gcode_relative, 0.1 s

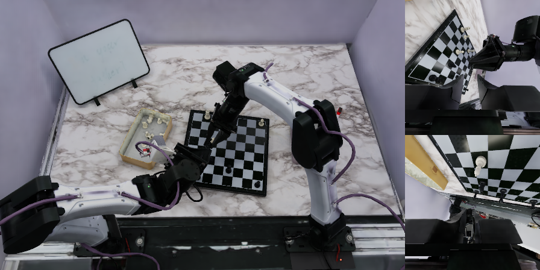R 268 9 117, -28 44 -85, -39 -87 -32, 17. L 218 32 134, 87 -30 -39, 24 -42 87, 37. Camera -169 45 953, 48 -1 -88, -2 -100 1

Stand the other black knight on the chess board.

T1 G91 G1 X0.0 Y0.0 Z0.0 A0.0 B0.0 C0.0 S0.0
T2 G91 G1 X1.3 Y-1.1 Z-1.2 A0.1 B0.0 C0.1 S37.7
